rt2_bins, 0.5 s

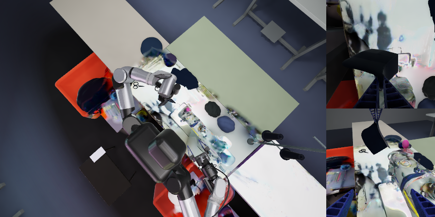R 214 -164 308, 25 94 -24, 97 -26 -2, 87. L 291 210 333, -1 4 -100, 100 0 -1, 9. Camera 116 51 1334, 10 11 -99, 74 -67 0

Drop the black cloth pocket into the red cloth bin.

0 150 232 138 152 119 170 39 106 127 171 122 129 127 255
